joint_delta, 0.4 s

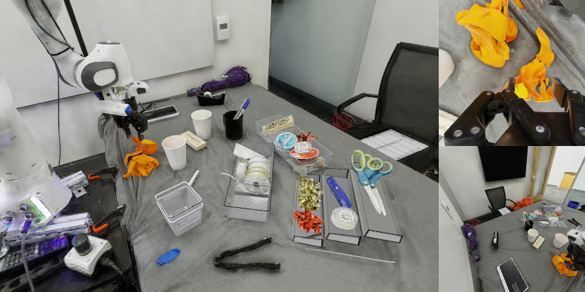R joints 11 0 19 -164 2 163 -16, 307 178 101, -1 1 -100, -67 74 1, 55. Camera 257 -728 606, 33 76 -56, 89 -44 -6

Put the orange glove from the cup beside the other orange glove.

R534295484503583300437499
